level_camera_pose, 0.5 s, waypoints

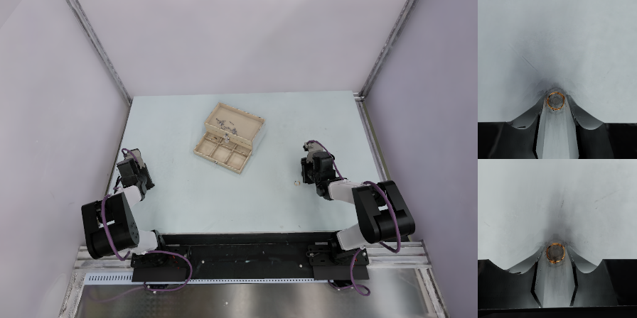R 243 952 501, -14 66 74, 98 -1 20, 21. L -407 949 468, -22 71 67, 95 0 32, 20. Camera 972, -3 86 51, 100 3 0
R561738375486566574598499520021 L398737367478571567595500532020

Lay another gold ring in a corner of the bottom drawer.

R537724380491568573600504509000 L413723379498562578600502501000
